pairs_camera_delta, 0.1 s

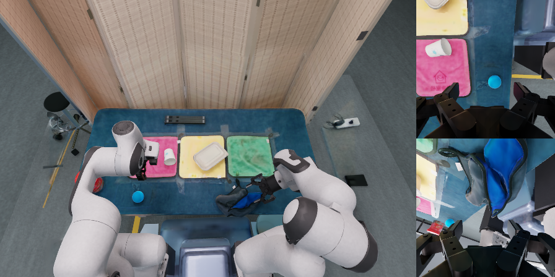R 217 273 1129, -73 50 46, 46 86 -22, 70. L -278 134 1022, -1 52 85, 1 85 -52, 85. Camera 1251, 1 -53 -85

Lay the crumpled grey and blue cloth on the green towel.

R: position x=+2 y=+8 z=+7 rotation rx=-0.2 ry=-3.0 rz=+0.1 grip=+1
